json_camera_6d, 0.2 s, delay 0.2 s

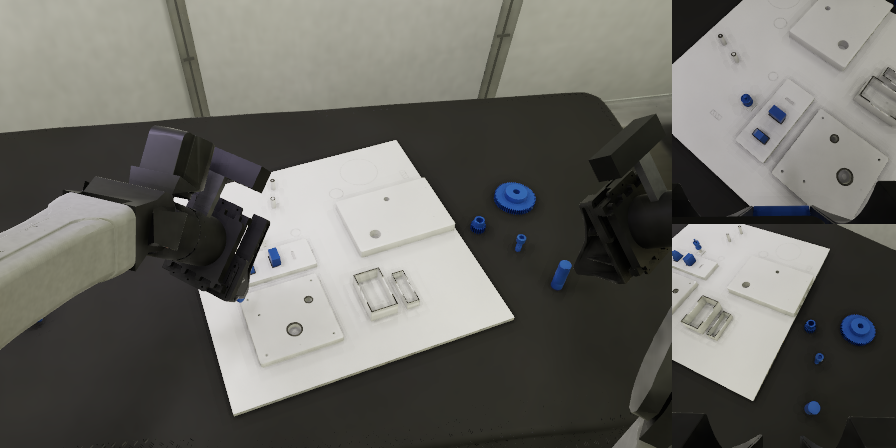R 303 44 741, -49 10 87, 72 -52 46, 31. L -137 73 767, 30 17 94, 86 38 -34, 46. Camera 711, -1 -66 -75
{"right": {"position": [0.303, 0.044, 0.741], "rotation": [-0.498, -0.848, -0.180, 0.717, -0.520, 0.465], "gripper": 0.031}, "left": {"position": [-0.137, 0.073, 0.767], "rotation": [0.411, -0.911, 0.036, 0.863, 0.376, -0.339], "gripper": 0.046}}

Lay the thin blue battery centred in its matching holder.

{"right": {"position": [0.302, 0.044, 0.741], "rotation": [-0.500, -0.847, -0.181, 0.717, -0.521, 0.463], "gripper": 0.031}, "left": {"position": [0.006, 0.029, 0.778], "rotation": [0.636, -0.752, -0.170, 0.591, 0.617, -0.519], "gripper": 0.034}}
